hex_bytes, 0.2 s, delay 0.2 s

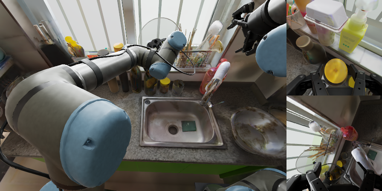R 333 258 460, 2 78 62, 31 58 -75, 87. L 37 520 625, -30 82 49, 86 0 52, 70. Camera 747, -2 79 62, 100 2 0

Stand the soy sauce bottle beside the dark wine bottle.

80080080080080080000A7F27D074C7888BB819368
